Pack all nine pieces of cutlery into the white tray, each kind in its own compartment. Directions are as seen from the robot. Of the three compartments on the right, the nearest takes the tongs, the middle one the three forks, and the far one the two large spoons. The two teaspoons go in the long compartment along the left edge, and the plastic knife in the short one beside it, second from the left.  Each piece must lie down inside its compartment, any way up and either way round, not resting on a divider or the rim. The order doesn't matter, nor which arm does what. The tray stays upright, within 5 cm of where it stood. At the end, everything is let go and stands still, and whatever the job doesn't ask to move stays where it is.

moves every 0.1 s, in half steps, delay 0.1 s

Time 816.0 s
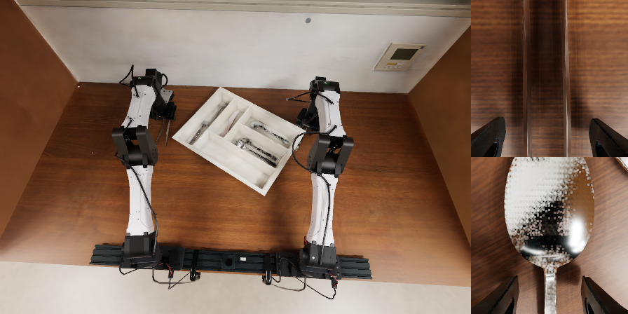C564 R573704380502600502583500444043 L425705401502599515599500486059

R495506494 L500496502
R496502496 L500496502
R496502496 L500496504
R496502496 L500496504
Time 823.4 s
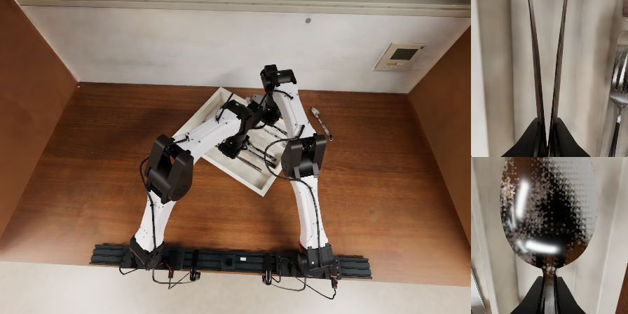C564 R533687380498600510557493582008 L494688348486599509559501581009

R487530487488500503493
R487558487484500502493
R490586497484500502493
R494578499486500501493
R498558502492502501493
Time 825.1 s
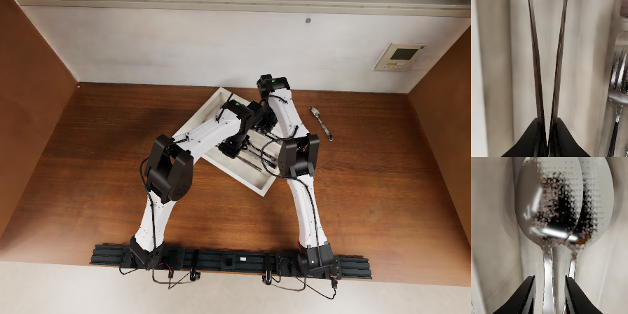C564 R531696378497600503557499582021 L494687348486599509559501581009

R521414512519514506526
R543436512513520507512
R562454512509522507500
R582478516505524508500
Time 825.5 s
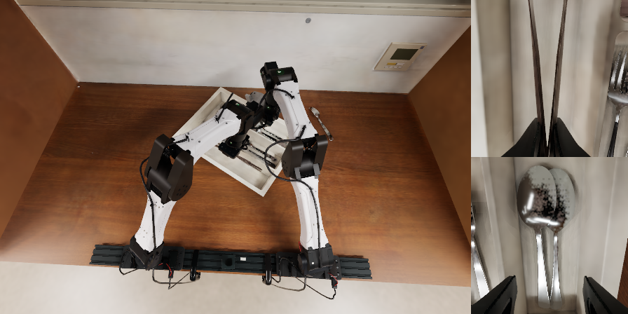C564 R532682380495599512561494579046 L494687348486599509559501581009

R588486517503526506500
R584488515505524506500
R578490520507522505500
R578500518507522505500
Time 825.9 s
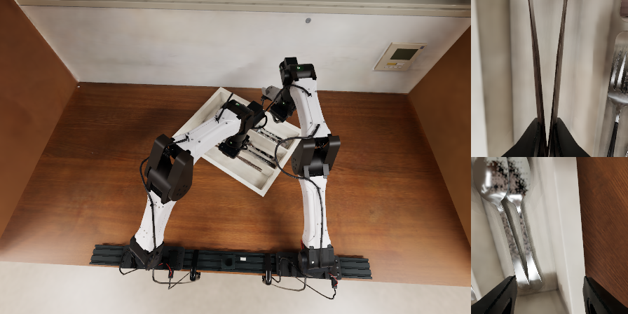C564 R545680382494599515570494571046 L494687348486599509559501581009

R580498516507522507500
R582498514507524507500
R581492510507524505500
R580488512507524505500
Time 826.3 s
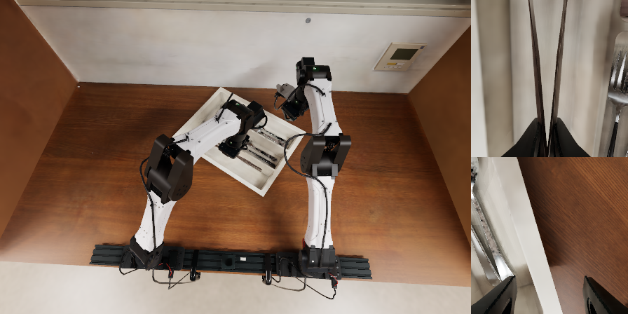C564 R556682385493598519578494562046 L494687348486599509559501581009

R580488512509522505500
R580488518511522505500
R582498518509522505500
R582500520511524505500
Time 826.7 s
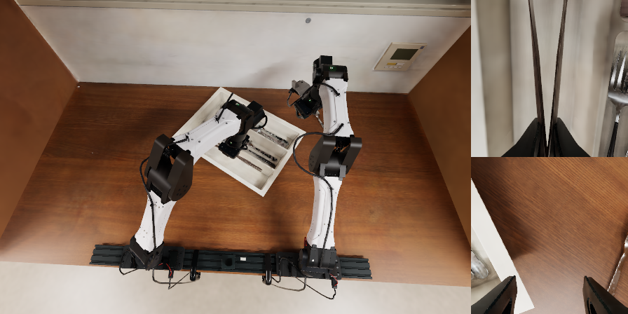C564 R568679386493597524585493552046 L494687348486599509559501581009

R582516520511524505500
R582534516507524505500
R579534504501522506500
R557518502500516504500
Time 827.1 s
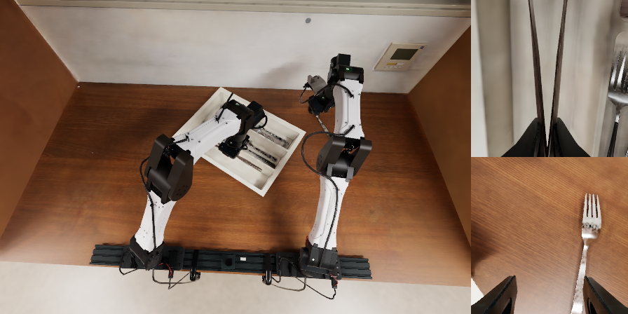C564 R580678390495594532591491541046 L494687348486599509559501581009

R551520509504514504500
R547534511502514504500
R549544505498514504500
R544540501496514504500
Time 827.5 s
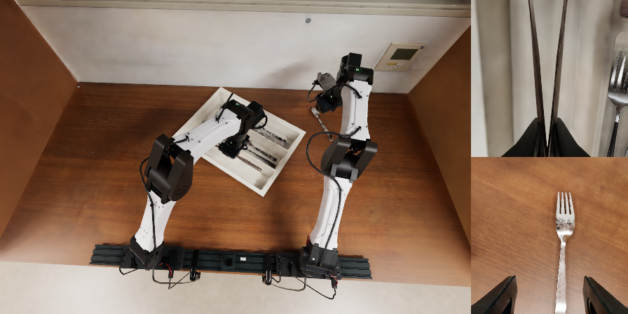C564 R586677391497593537593489535046 L494687348486599509559501581009

R532550503494510505500
R522554504494506503500
R516554502494504503500
R516554500492504503500
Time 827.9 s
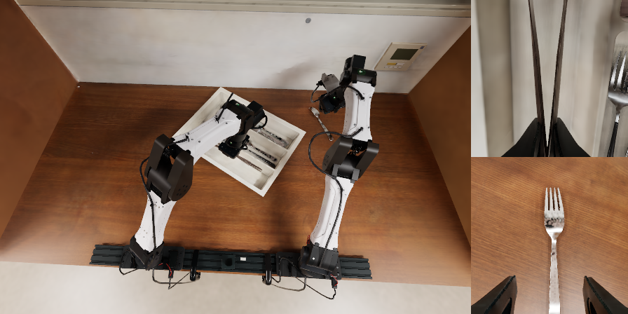C564 R590679392497592538594490532046 L494687348486599509559501581009

R514552495490502503500
R516550496490502503500
R516550498492502503500
R516546500494502503500
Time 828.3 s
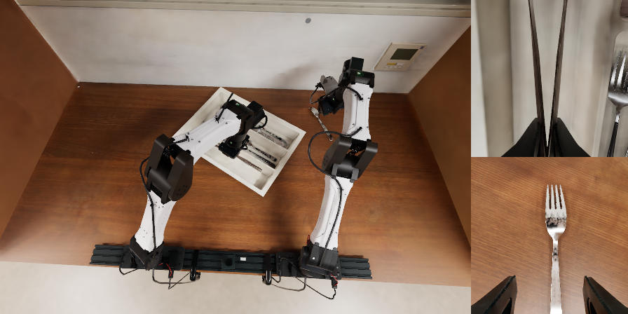C564 R590682392497593536594491532046 L494687348486599509559501581009

R516538498494502503500
R516538494494502503500
R516538496494504503500
R516538494492504503500
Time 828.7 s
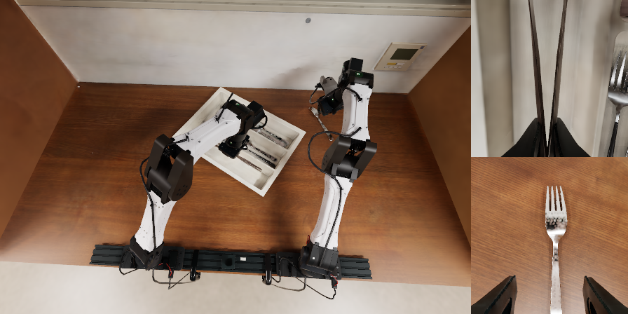C564 R590683392496593536594491532046 L494687348486599509559501581009

R516528494494504501500
R516526500
R512520501
R506518497
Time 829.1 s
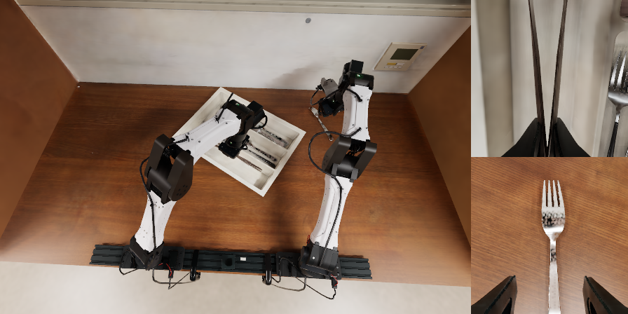C564 R591685392496593535595492531046 L494687348486599509559501581009

R502516498
R500510498
hold
hold
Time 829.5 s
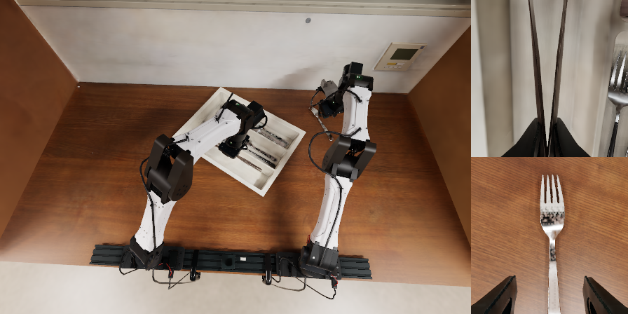C564 R592687392496594534595493530046 L494687348486599509559501581009

hold
hold
hold
R500496500
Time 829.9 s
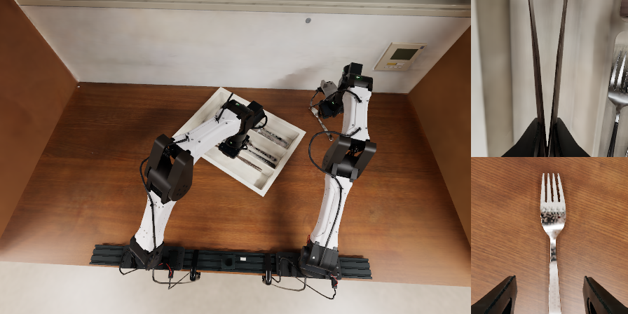C564 R591688391496594533595493530046 L494687348486599509559501581009

R500494500
R500492500
R500488502
R498488502
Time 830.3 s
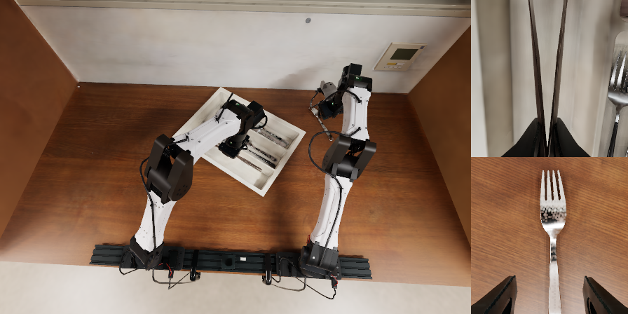C564 R592689391496594533595493530046 L494687348486599509559501581009

R504518504500498500500 L500528496
R509548505498498500500 L501556492
R508556503 L494562483
R508570495490498503500 L488564477493500507491
R510578497488498503500 L490566483494500505491
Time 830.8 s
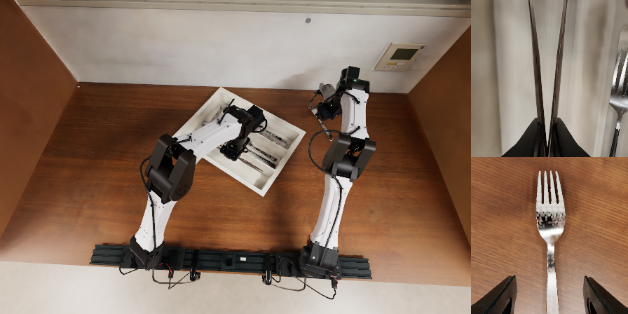C564 R592693393497594534595493530046 L496693349488599512559497581009

R510586497490498503500 L488564485494500505491
R508582495492498501500 L484558482493500507491
R504552496 L484538484495500507531
R501526492 L486524485494500505531
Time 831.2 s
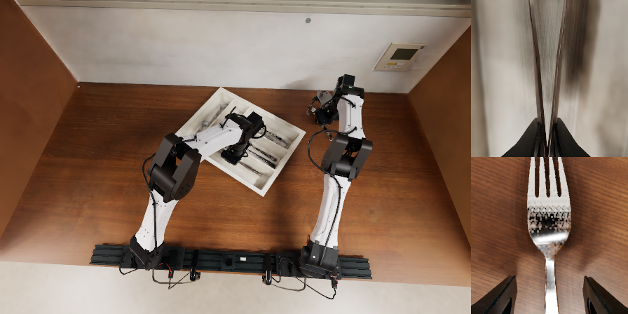C564 R593704393496595530595495530046 L496701349488599512559497581014

R502514496 L489516487494500505520
R502514496 L489516487496500504500
R502514496 L489516487496500504500
R504514496 L489516487494500505500
